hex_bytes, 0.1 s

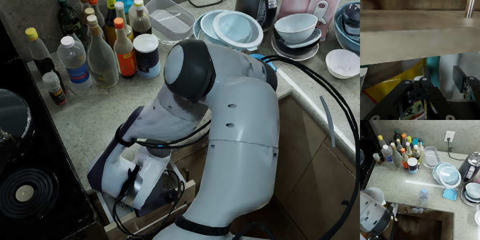R -165 1122 431, -33 94 -5, -81 -31 -51, 38. Camera 1030, 0 83 55, 100 0 0

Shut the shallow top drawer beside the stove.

8017FD7FD80080080092C
